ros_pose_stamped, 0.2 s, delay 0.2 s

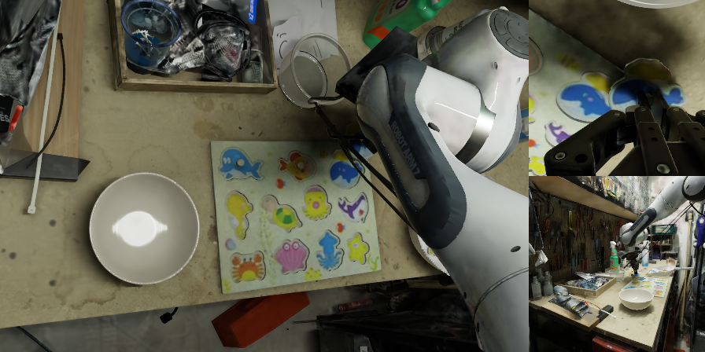R 612 -378 41, -12 -20 -97, 64 -77 7, 11. Camera 444 203 715, 13 -48 -87, -6 -88 48
pose: {position: {x: 0.6116, y: -0.3785, z: 0.0411}, orientation: {x: 0.935, y: 0.334, z: -0.090, w: 0.072}}
gripper: {position: 0.0109}

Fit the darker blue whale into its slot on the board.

pose: {position: {x: 0.5601, y: -0.3536, z: 0.0404}, orientation: {x: 0.987, y: 0.087, z: -0.110, w: 0.078}}
gripper: {position: 0.0000}
